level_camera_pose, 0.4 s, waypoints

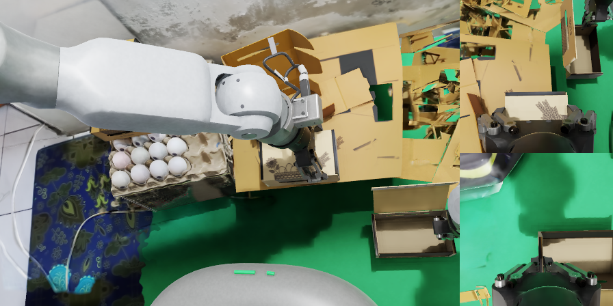R 169 922 128, -1 100 1, -100 -1 1, 6. L -56 768 272, 27 96 4, 1 4 -100, 87. Camera 1006, -30 89 35, 95 32 0
R542730282499600501400499501006 L486692318527596504501504400087

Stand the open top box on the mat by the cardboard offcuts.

R543735282499600501400499500002 L491697319527596504501504400084
